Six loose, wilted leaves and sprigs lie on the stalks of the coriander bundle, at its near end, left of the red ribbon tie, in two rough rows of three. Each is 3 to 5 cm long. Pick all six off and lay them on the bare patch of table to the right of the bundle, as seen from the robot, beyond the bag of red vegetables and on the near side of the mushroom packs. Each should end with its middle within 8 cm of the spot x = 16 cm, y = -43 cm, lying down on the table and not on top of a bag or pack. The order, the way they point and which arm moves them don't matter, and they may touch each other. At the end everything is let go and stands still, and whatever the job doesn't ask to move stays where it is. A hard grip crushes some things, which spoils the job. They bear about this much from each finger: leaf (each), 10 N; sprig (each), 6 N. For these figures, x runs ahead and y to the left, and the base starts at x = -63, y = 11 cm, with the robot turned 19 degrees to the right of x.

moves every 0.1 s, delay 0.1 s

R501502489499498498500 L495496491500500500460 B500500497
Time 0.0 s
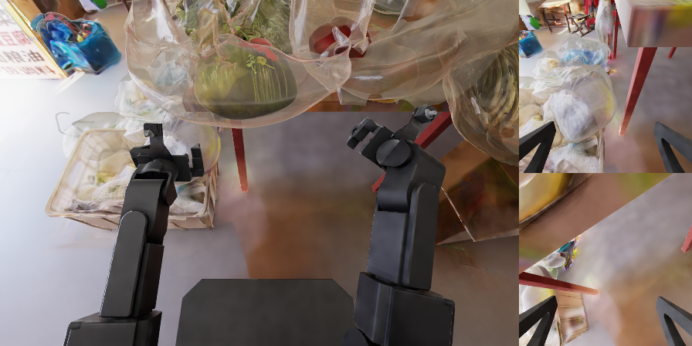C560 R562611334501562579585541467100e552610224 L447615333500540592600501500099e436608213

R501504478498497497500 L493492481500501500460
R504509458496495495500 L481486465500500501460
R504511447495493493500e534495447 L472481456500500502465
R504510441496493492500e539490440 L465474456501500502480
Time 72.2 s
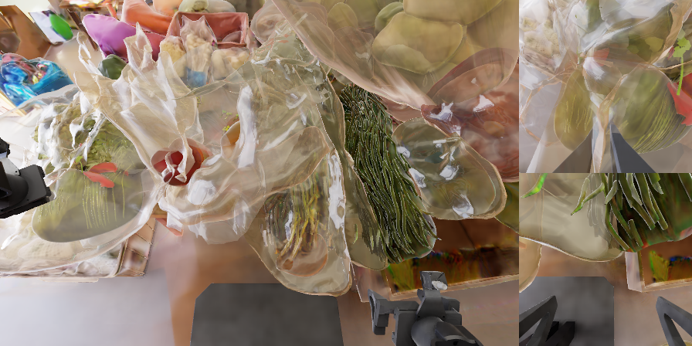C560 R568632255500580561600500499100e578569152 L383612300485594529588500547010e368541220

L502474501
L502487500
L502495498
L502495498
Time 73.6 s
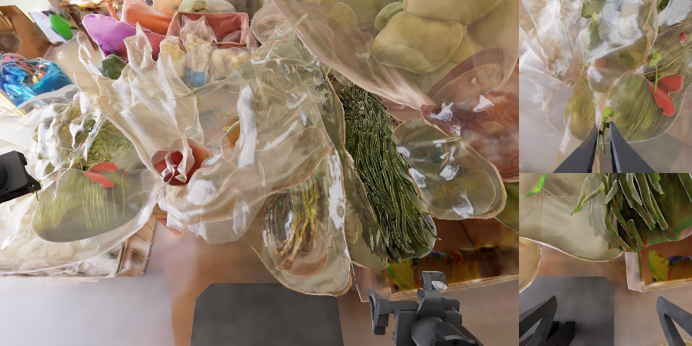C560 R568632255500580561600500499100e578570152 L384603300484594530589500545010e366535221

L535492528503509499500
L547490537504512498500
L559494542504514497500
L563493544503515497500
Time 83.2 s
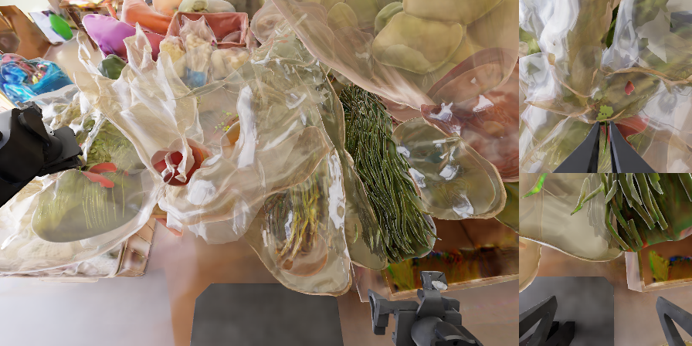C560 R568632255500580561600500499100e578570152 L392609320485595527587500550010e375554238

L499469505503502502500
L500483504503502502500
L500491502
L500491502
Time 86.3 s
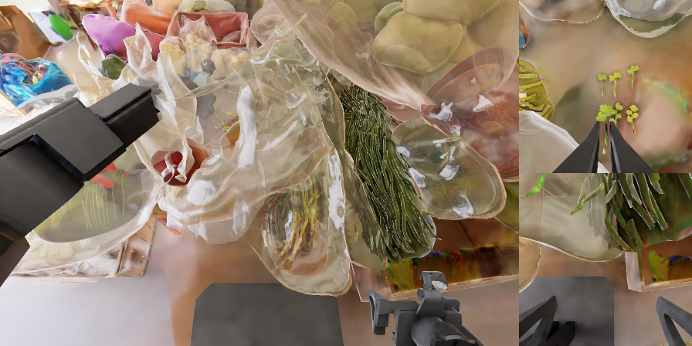C560 R568632255500580561600500499100e578570152 L462626374524587543587500450010e413561288

L497526500498498501500e514510501
L500518497497499500500
L505511496497498497500
L503512494497498499500
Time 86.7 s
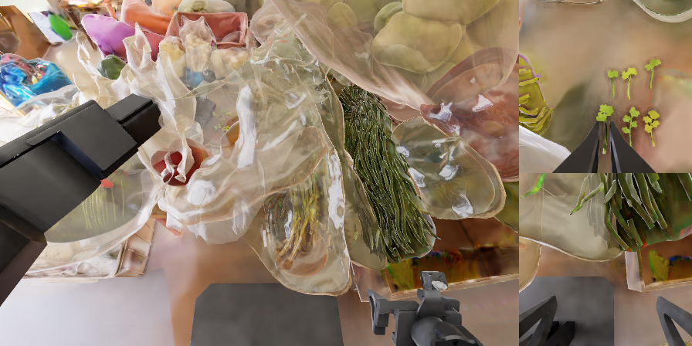C560 R568632255500580561600500499100e578570152 L460632376521588543587503451010e417562290

L504510494
L506510494
L506510494
L506510494
L504509494
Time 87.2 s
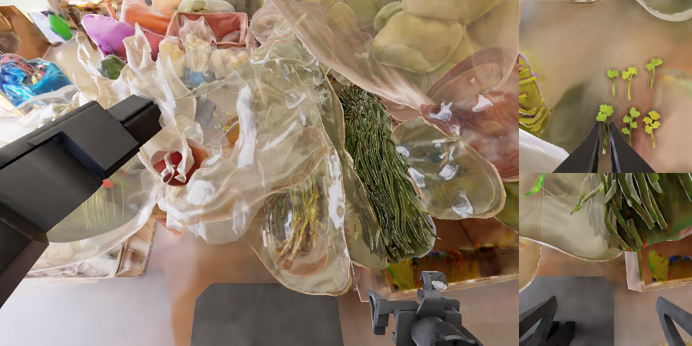C560 R568632255500580561600500499100e578570152 L460633376521588542587502451010e418562290

L501506496
L500502499
hold
hold
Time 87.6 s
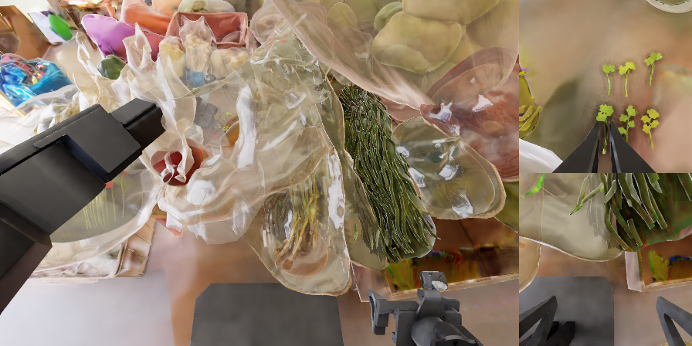C560 R568632255500580561600500499100e578570152 L461635374522589541588501452010e418563290

hold
hold
L500499500500500500510
L499499500500500500510
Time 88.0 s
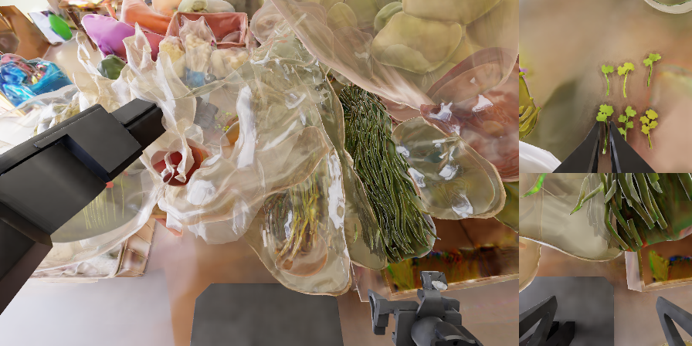C560 R568632255500580561600500499100e578570152 L461635374522589541588500452011e419563290

L500499500500500500506
hold
hold
hold
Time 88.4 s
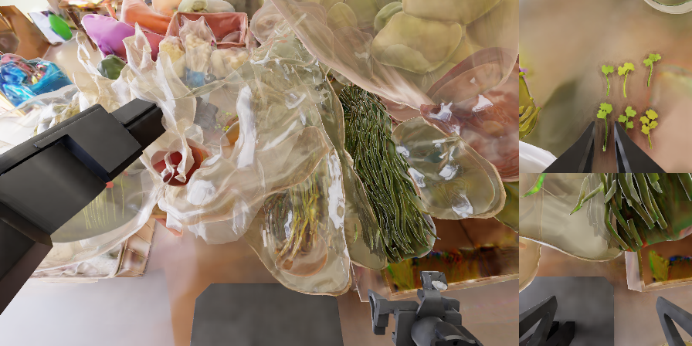C560 R568632255500580561600500499100e578570152 L461635374522589541588500452019e418563290

L500488499
L499477498
L503455496502502499500
L495441495503501499500
L490434490504502499500
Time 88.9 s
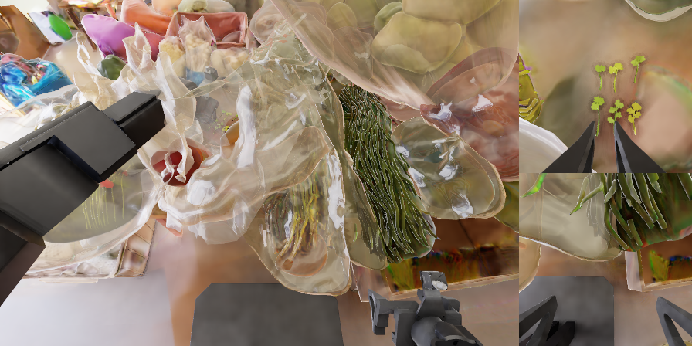C560 R568632255500580561600500499100e578570152 L462626372521590538588499453019e414562288

L489434485504503499500
L487439480505503499500
L483446477504502500500e467491476
L484462477503502500500e474495478
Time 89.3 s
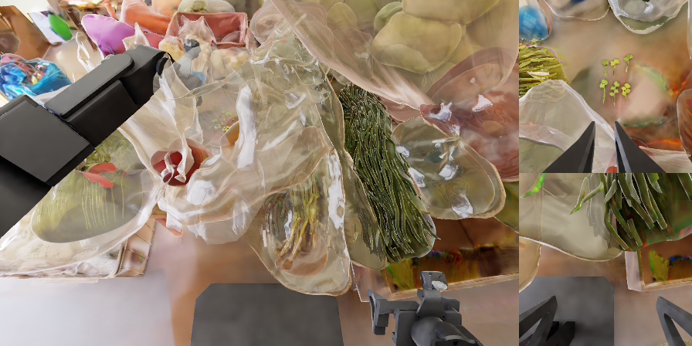C560 R568632255500580561600500499100e578570152 L456605365522590539588499453019e402558282

L489475481503502500500
L494487488
L497491496
L498495498
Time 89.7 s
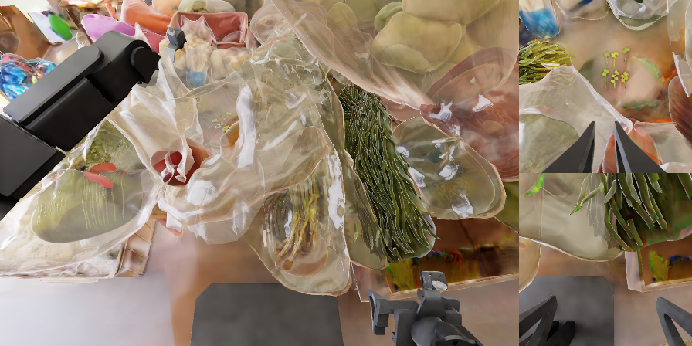C560 R568632255500580561600500499100e578570152 L452597360522589540588500452019e395557276

L498496498
L497497499
L498498500
hold
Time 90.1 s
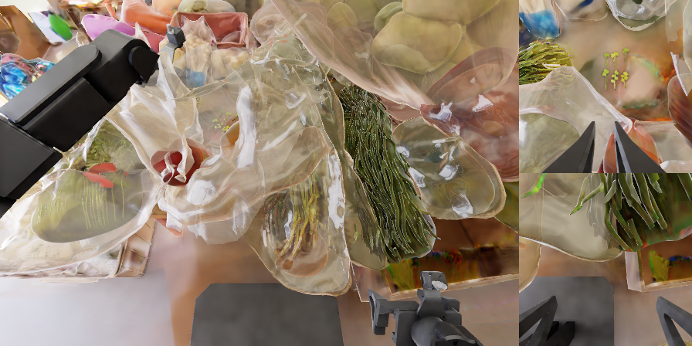C560 R568632255500580561600500499100e578570152 L452597359522589541587500451019e395556276

hold
hold
hold
hold
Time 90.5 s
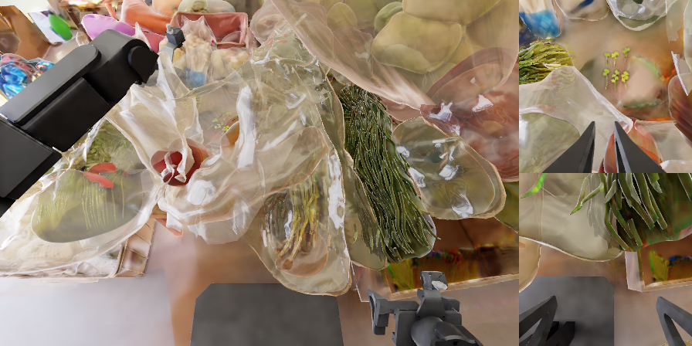C560 R568632255500580561600500499100e578570152 L452596359522589541587500451019e395556276

hold
hold
hold
hold
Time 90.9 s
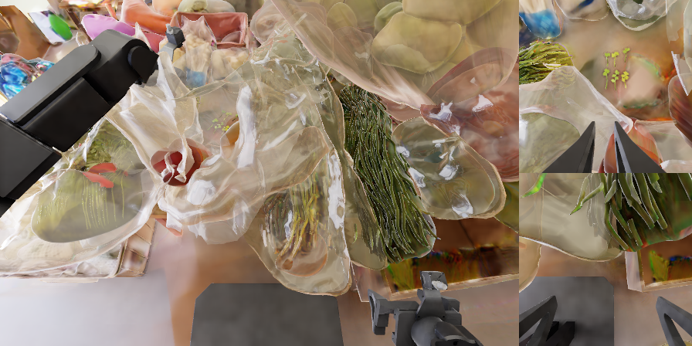C560 R568632255500580561600500499100e578570152 L452596359522589541587500451019e395556276

hold
hold
hold
hold
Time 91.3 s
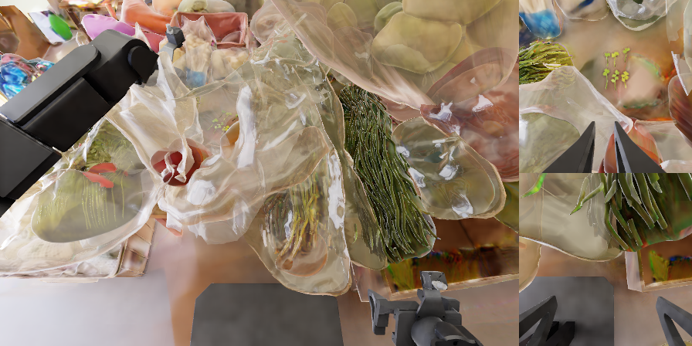C560 R568632255500580561600500499100e578570152 L452596359522589541587500451019e395556276

done
